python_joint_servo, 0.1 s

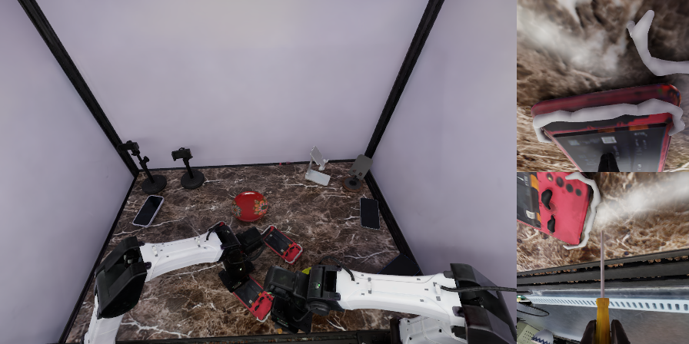R joints 75 87 58 -44 -16 96, 53 -77 95, -19 37 -91, -41 -87 -27, 11. L joints -58 124 92 -58 14 -95, 176 30 23, -22 -13 -97, 58 -81 -2, 0. Camera -63 -41 826, 68 0 -73, -3 -100 -3
right.servo_j([1.314, 1.524, 1.020, -0.761, -0.287, 1.684])
right.gripper.move(0.011)
left.servo_j([-1.020, 2.173, 1.608, -1.007, 0.237, -1.652])
left.gripper.move(0.000)

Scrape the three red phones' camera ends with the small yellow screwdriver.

right.servo_j([1.318, 1.522, 1.034, -0.813, -0.299, 1.703])
right.gripper.move(0.000)
left.servo_j([-1.015, 2.211, 1.598, -1.004, 0.217, -1.665])
